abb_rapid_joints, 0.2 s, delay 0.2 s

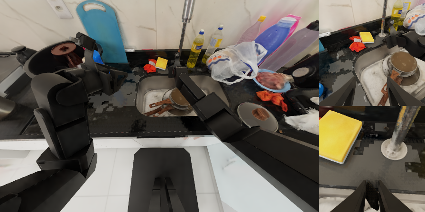R joints -37 4 36 -68 -21 -27 43, 743 -79 24, 81 6 -59, 7 -100 -1, 17. L joints 12 -21 0 138 38 -2 -78, 480 165 232, 80 -45 -40, -49 -87 -1, 45. Torso joints 37. Base. Camera 217 23 451, 50 0 -87, -1 -100 -1
T_ROB_R: MoveAbsJ [-36.7,4.4,36.1,-68.3,-21.1,-27.4,43.4], vmax, fine, tool0;
T_ROB_R: g_MoveTo 17.3;
T_ROB_L: MoveAbsJ [11.5,-20.6,-0.4,137.7,38.1,-2.2,-77.9], vmax, fine, tool0;
T_ROB_L: g_MoveTo 45.1;
Set_torso [36.8];
Set_base [0.0,0.0,0.0];

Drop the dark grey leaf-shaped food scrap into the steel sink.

T_ROB_R: MoveAbsJ [-36.4,4.9,36.5,-70.8,-19.9,-29.4,47.2], vmax, fine, tool0;
T_ROB_R: g_MoveTo 13.6;
T_ROB_L: g_MoveTo 45.3;
Set_base [0.1,0.0,0.0];
